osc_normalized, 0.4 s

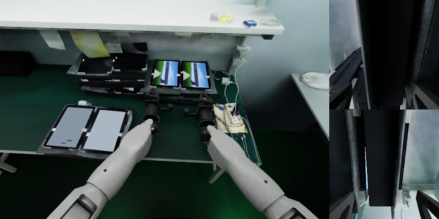R 727 -142 85, 100 1 0, 0 1 100, 79. L 755 112 89, 100 -4 0, 0 1 -100, 73. Base. Head 0 52. Camera 161 59 723, 61 -1 -79, 0 -100 1

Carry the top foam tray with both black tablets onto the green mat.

[0.000, 0.002, 0.002, 0.002, -0.003, 0.002, -0.75, 0.038, -0.005, 0.006, 0.003, 0.002, -0.002, -0.61, 0.000, 0.000, 0.000, 0.000, 0.000]
